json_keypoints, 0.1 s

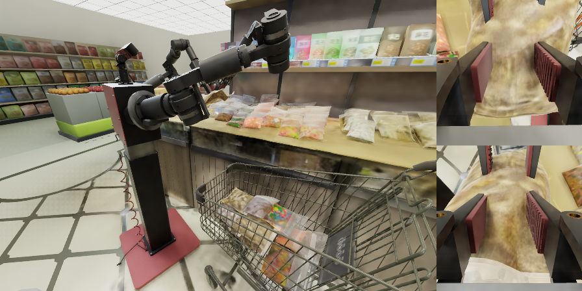R 375 -178 251, -8 61 -78, 99 14 1, 33. L 370 -138 241, 8 -62 -78, -99 -12 0, 36. Camera -266 -973 360, 58 71 -40, 78 -63 0
{"right": {"points": [384.3, -251.7, 345.4, 348.3, -181.6, 251.0, 401.3, -174.2, 251.4]}, "left": {"points": [360.7, -62.7, 334.1, 342.2, -141.0, 240.8, 397.9, -134.1, 240.8]}}

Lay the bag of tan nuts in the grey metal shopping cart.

{"right": {"points": [382.8, -251.4, 344.4, 362.8, -179.6, 249.7, 382.6, -176.7, 249.9]}, "left": {"points": [360.5, -62.8, 334.2, 327.3, -143.0, 240.8, 412.7, -132.2, 240.9]}}
